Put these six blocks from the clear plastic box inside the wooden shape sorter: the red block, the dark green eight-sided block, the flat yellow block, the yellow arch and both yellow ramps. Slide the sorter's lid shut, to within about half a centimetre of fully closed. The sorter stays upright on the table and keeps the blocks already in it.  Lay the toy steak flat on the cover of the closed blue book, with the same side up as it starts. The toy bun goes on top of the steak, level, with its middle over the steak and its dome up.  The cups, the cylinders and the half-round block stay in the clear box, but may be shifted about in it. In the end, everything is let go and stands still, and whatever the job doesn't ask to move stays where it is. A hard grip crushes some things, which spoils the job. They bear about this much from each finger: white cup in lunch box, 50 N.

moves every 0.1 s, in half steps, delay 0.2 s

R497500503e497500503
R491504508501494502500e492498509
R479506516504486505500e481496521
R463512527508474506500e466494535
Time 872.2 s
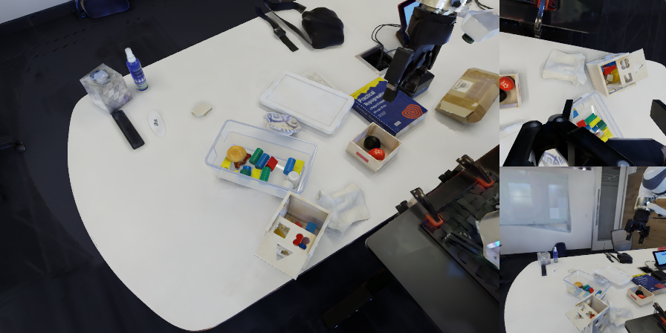C558 R576621367488595470426471439088e672530310

R445518540509464508500e451492550
R428526555511456509500e433492566
R412534563514448509500e416494581
R399544572515440511500e401498591
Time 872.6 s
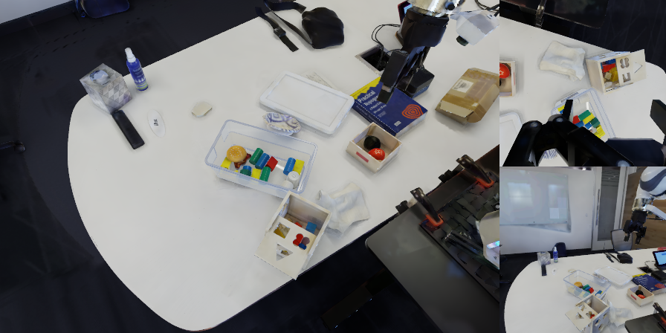C558 R573622368488595471433471432088e670530311

R387554574518432511500e390506596
R377566578518426511500e380516599
R368578577519422513500e370526600
R363590577519416513500e363538598
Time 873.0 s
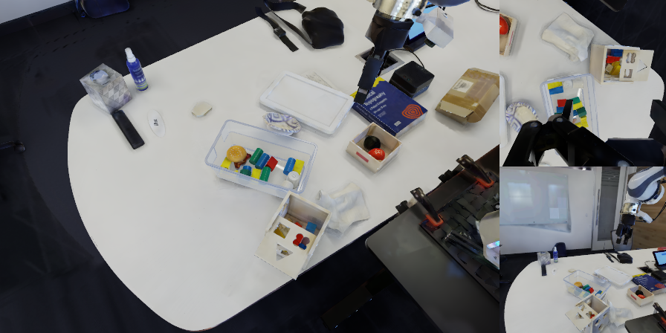C558 R559629377489597476460474412088e658530323

R357600574520412511500e357552595
R355612568520410511500e354564588
R352622562523408512500e353576580
R354630555523408512500e355588571
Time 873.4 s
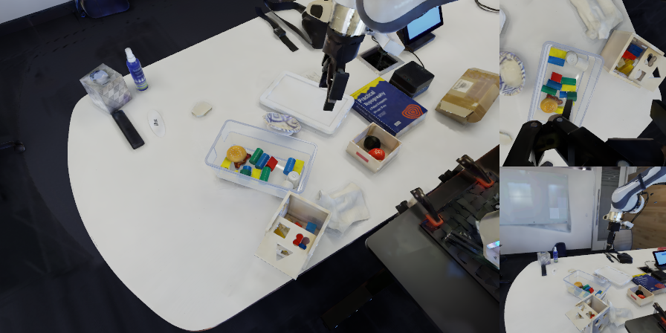C558 R544640384491598481495481402088e643533333

R358638547522408510500e360598561
R364640539523408509500e365606551
R369642532522410507500e372614542
R378642524522412507500e383616533
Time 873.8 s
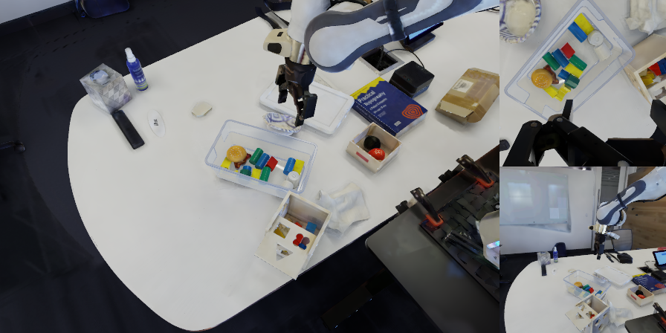C558 R525659389492599488541492409088e624542343

R387640519522416507500e395618525
R397634513519420507500e405616519
R409624511519426507500e417612511
R419612507518434506500e429604506
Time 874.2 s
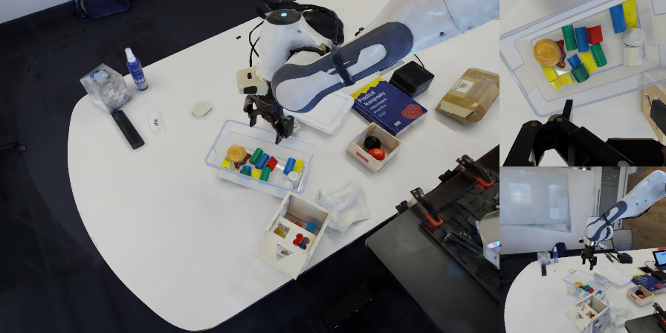C558 R510680390492600494576502435088e608557348

R429596506517442504500e442594503
R439578506514452504500e453582501
R448558508512462505500e465566499
R458538513510474505500e475548498
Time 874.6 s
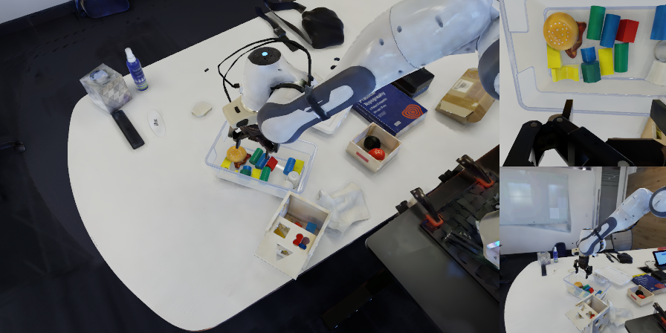C558 R500700388492600498595507468088e597571349

R469518516508484503500e484532500
R475506517505490503500
R480498517505494503500
R482496516504496502500
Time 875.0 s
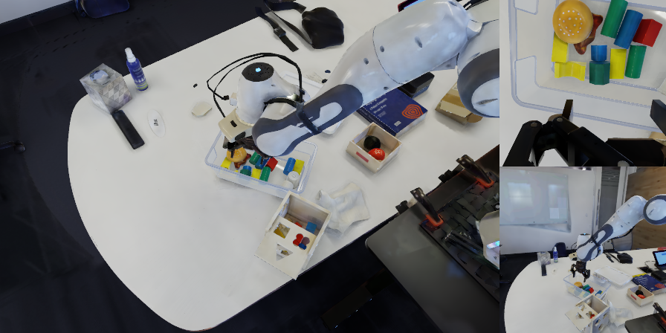C558 R497707387491600500598509480088e594577349

R485498513
R485500513
R488502510
R492502507
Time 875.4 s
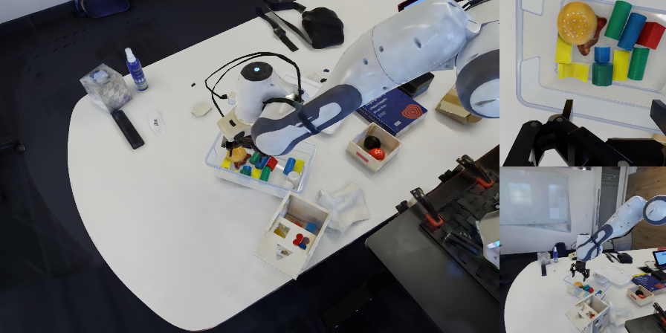C558 R495706388490600501598510481088e593578349

R497502503
hold
hold
hold
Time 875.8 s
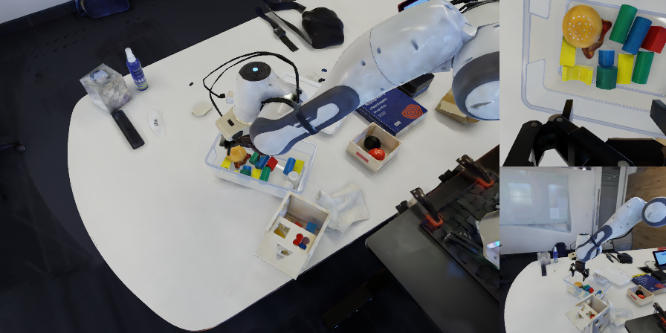C558 R494707389490599502598510482088e593579349

hold
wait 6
R502516499500500500460
R502534499500500500460
R503564497500500500460
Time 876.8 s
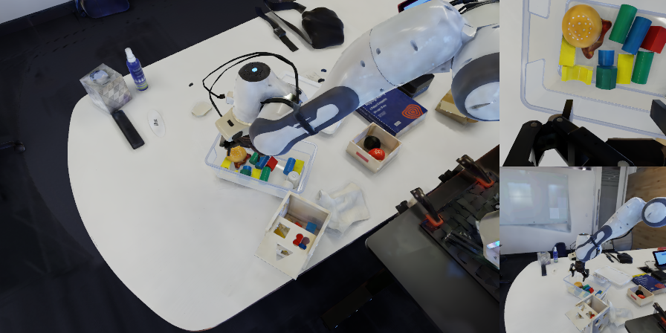C558 R494707389490600502598510482086e593580349

R502590499500500503469
R496584501501500504478
R493588504501502504488
R488580505
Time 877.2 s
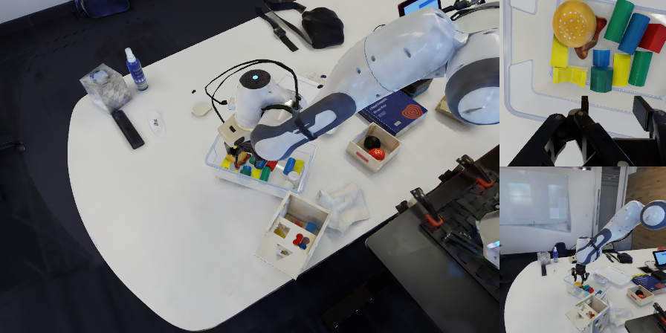C558 R496714388492600501598508482051e592583350

R485572505
R484554506501502507500
R484548506501502504500
R484542506
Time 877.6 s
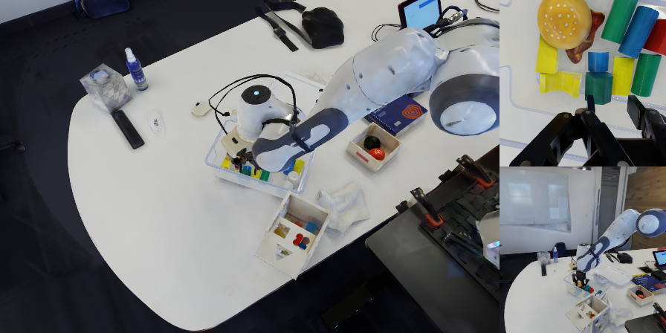C558 R497725388493600501598507482043e589590350

R484538506501502502500
R485536505
R488530505
R490528504499502496500
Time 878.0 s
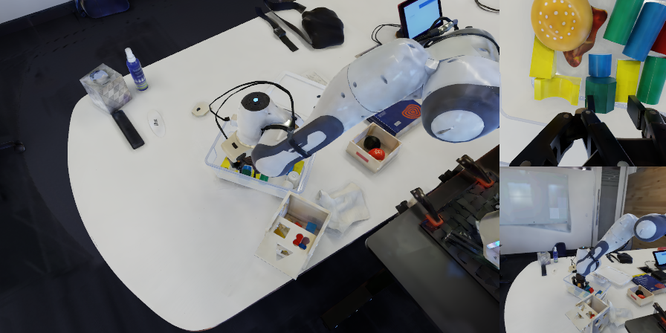C558 R497730388493600501598507482043e589595351

R490526504498502491500
R490526504499502490500
R490528504499502490500
R493532504499504490500
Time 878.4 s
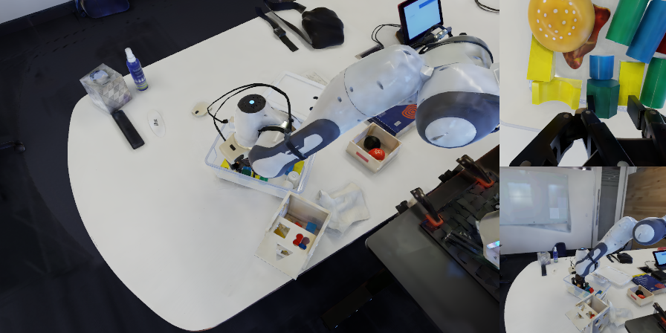C558 R496733388496600500598504483043e588599351

R494530502499504493500
R497528503
R500526503
R500522503
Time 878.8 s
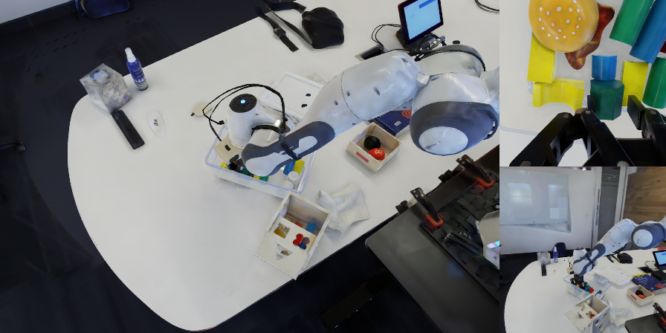C558 R495734388500600499599500483043e587603350

R497516503
R495508504
R494502502
R496498501
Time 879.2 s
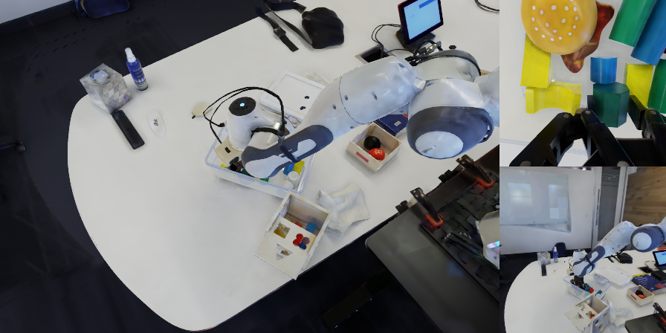C558 R496737388501600499598499482043e587606350

hold
hold
hold
hold
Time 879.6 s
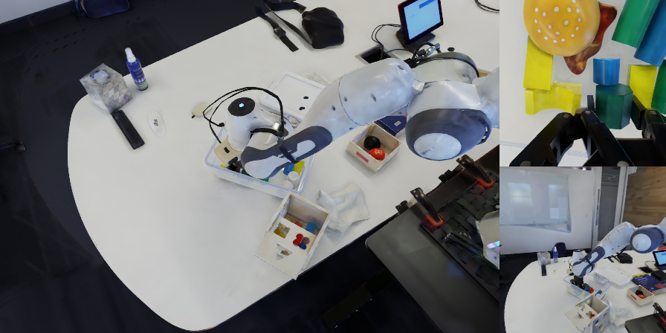C558 R495737388501600500598499481043e587607350

R502500499500500500460
R502498499500500500460
R502498499500500500461
R502498499500500500462
R503498500500500500462
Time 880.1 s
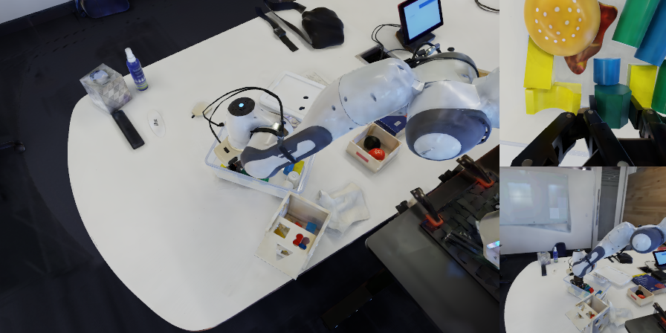C558 R495737388501600500598499481039e587607350

R503498500500500500462
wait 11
R502478499
R502458499
R500418500
R502384499
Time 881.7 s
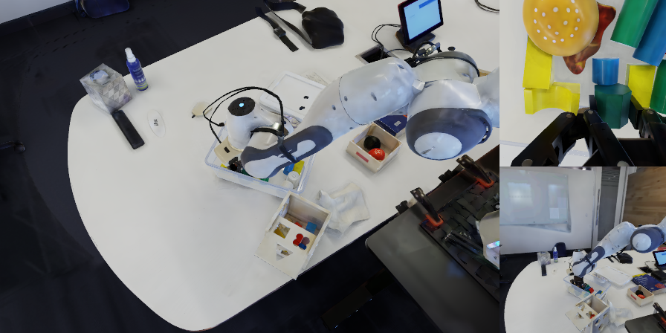C558 R495736388501600500598499481039e587605350

R505358496
R510344494
R524350482
R536364471499502496490
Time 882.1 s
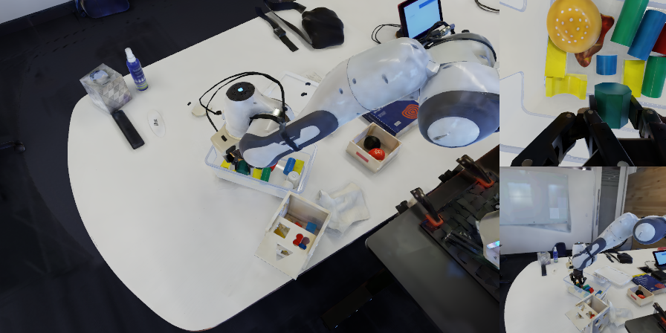C558 R493721389499600501598501481039e588594350

R556406451500506494490
R571440433499510493490
R574468430500512494490
R575482427502512496490
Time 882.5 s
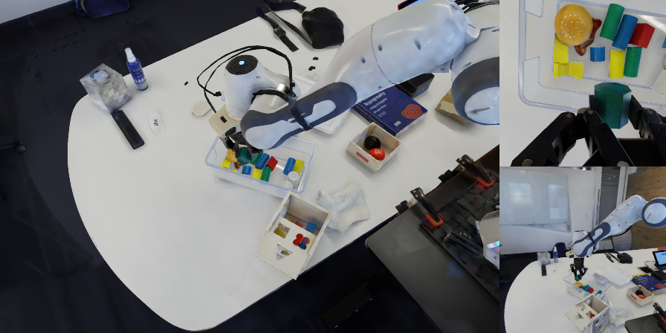C558 R496702386500600500598501479039e593578347

R574488430503514497490
R576488429503514497490
R556488449502510499490
R553486448503510500490
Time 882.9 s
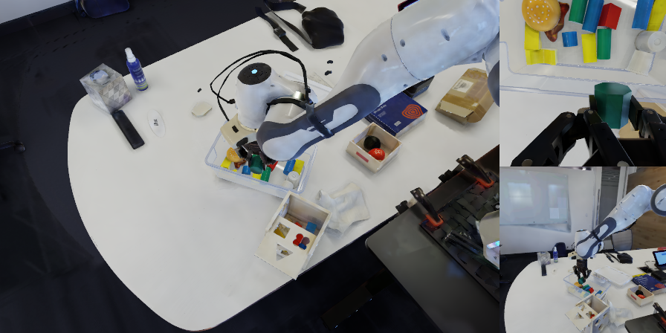C558 R505700377503600500597497474039e596569342

R555484447503512500490
R561486439504512499490
R545486451503510500490
R548486448503510500490
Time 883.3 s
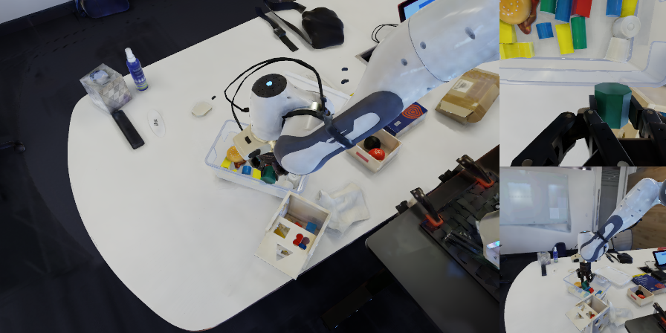C558 R515699367505600501594496468039e600561337

R549484447503510500490
R557486440503512500490
R542486453504510502490
R539486456504510502490
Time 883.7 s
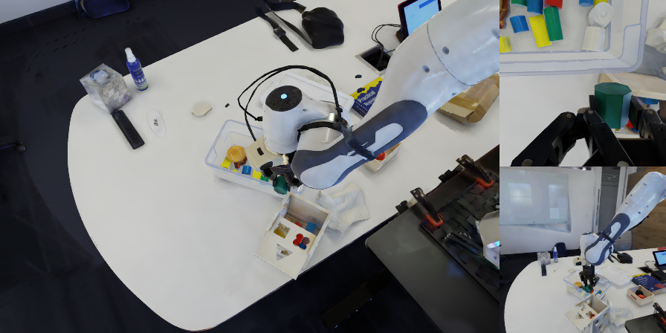C558 R523698358507600501593494462039e604555333

R535486461504508502490
R532486464504508502490
R528488468504506502490
R519488473503506503490
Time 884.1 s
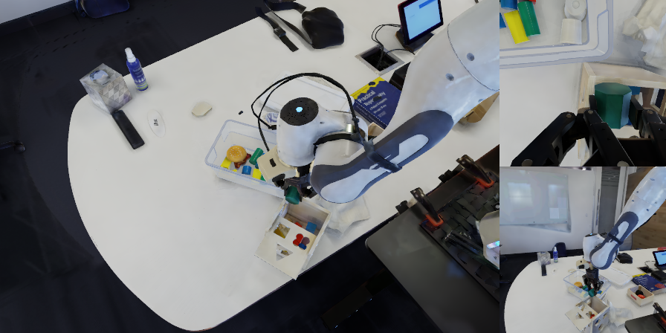C558 R531698351508600502590494458039e607551329

R511488482
R505490488
R502490490503504503490
R502490490
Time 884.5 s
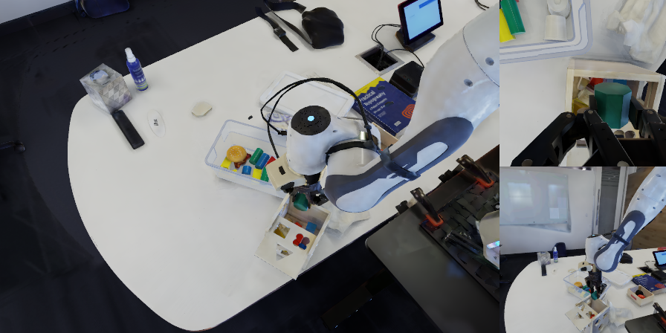C558 R536697346509600502589493455039e610548327

R501492489
R499492487501502502490
R496492490
R493492495
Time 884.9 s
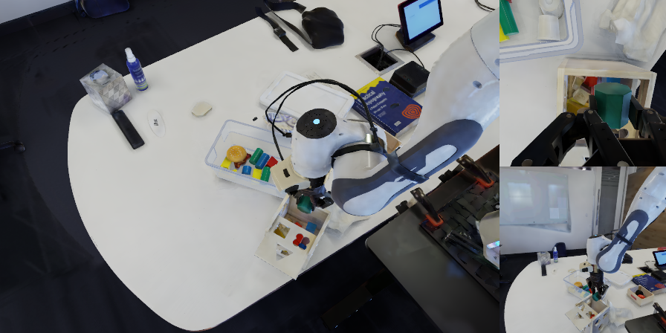C558 R538697344509600503589493454039e611547326

R489492499
R489492502
R486492502
R486492502
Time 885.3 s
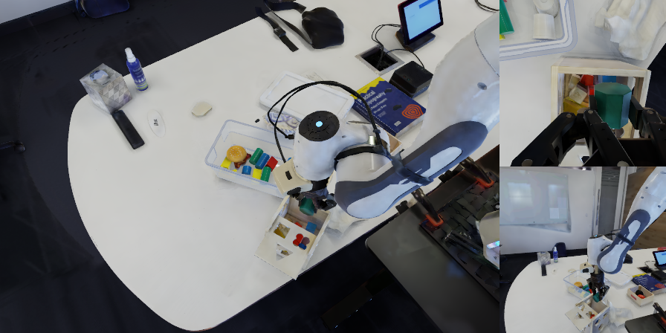C558 R539697343509600503588493454039e612547326

R486494502
R489496502
R491500502
R493502504
R494502502
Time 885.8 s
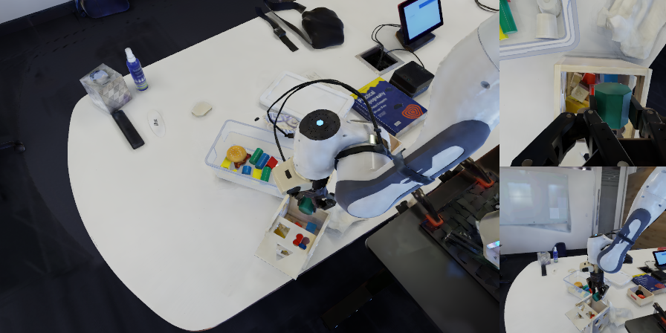C558 R538696343508600503588494453039e612546325

R496502501
R496502501
R497504500
R500504500
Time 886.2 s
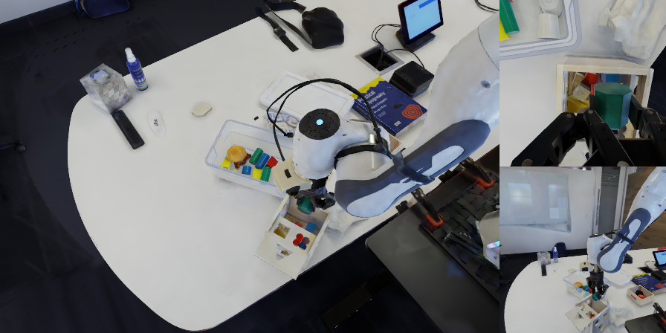C558 R538695343508600503588495453039e612546325

R500504500
R500506500
R500504500
R500504500
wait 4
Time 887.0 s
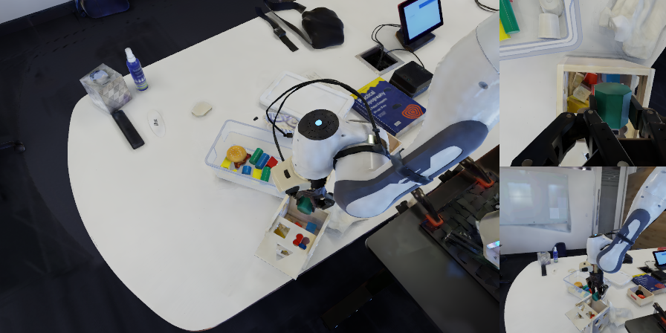C558 R538696343508600503588494454039e612547325

hold
R498526494497502503490e483514499
R497586487491504505490e446546499
R498644489488508510490e412582497
R502658496491508511490e407592496
R504622505497504508490e428574496
R497568508
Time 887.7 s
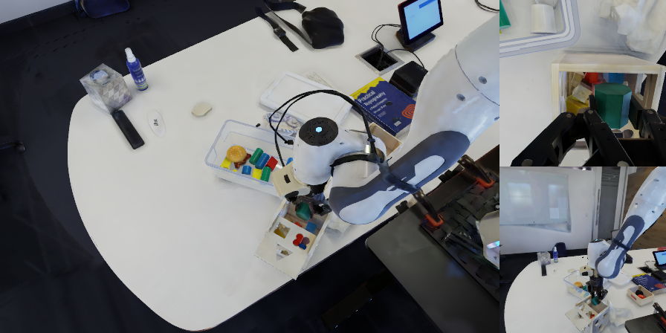C558 R537703342506600500587495452039e608550325

R488522505
R484494503497498505490
R487488503
R493490501
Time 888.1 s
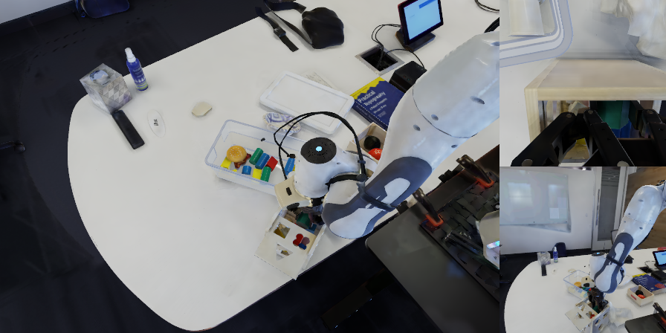C558 R539719342505600499586495450039e599560325

R500492500
R503494500
R503494500
R506494500
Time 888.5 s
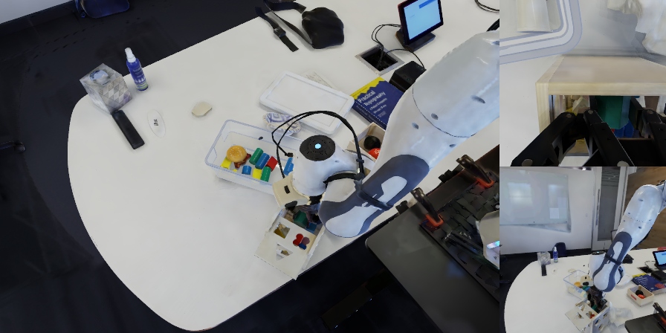C558 R537718342504600498587496450039e599560325

R506496500
R506498498
R507498496
R505500496
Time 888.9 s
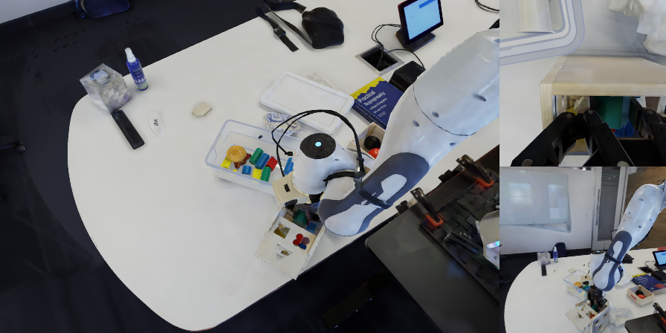C558 R537718343503600498587496451039e599560325

R503500497
hold
hold
hold
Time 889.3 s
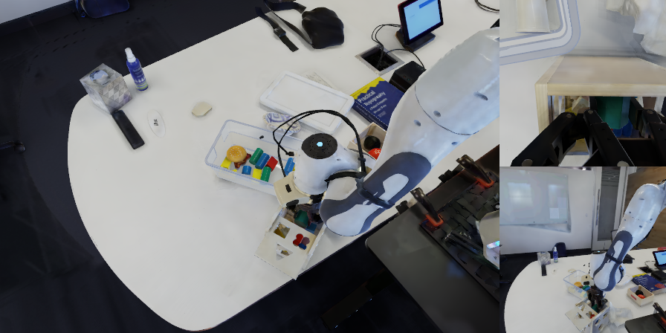C558 R538718342503600498587496451039e599559325

R500500500501500502514
R499500498500500500510
R500500500502500499510
hold
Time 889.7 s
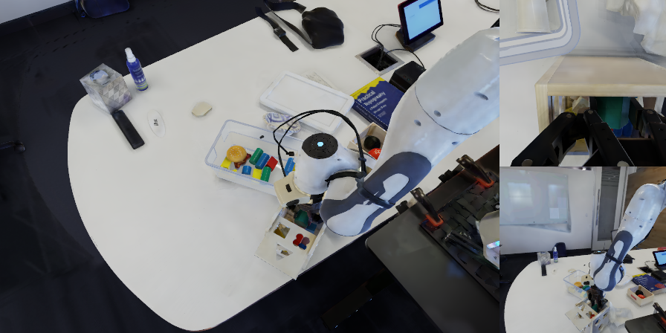C558 R538718342503600498587496451042e599559326

hold
hold
hold
R494490490503502500500
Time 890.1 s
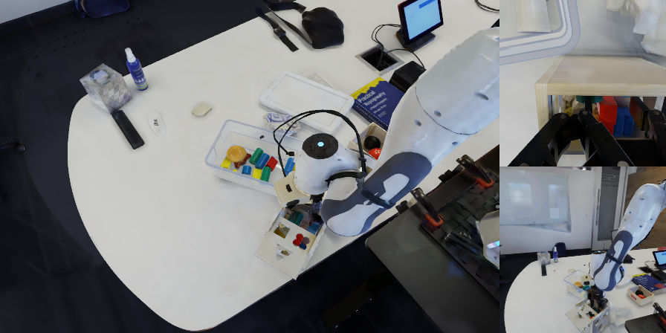C558 R538718342503600498587497451048e599559325

R487478479503504503500
R477472464504504505500
R473472457504504505500
R479478460504504502500
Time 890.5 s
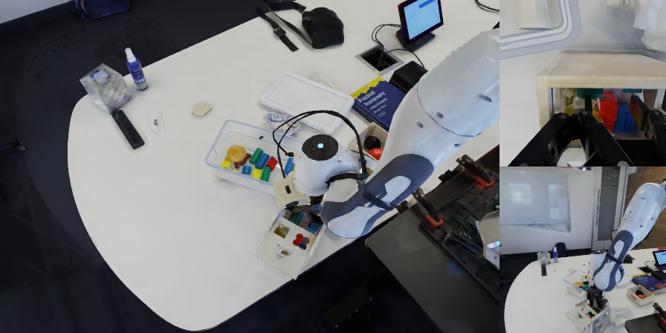C558 R536716340502600498587498450048e600559324

R481486466
R485492473
R484496479
R484496482
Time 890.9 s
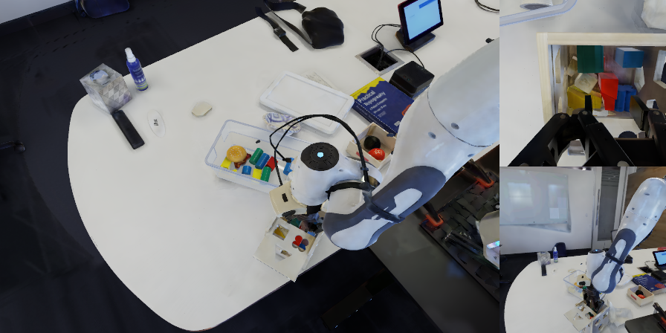C558 R533713334499600499586500449048e601557320

R484498485
R484498488
R483498486
R483498486
